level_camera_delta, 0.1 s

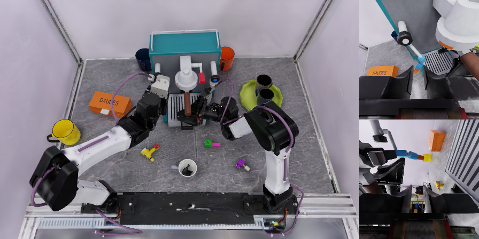R -16 812 478, -97 0 25, 0 100 -1, 32. L -94 752 525, 18 30 94, 96 15 -24, 26. Camera 952, -2 87 49, 100 2 0

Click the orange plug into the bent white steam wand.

R500500500500500500501 L501509498503490496499
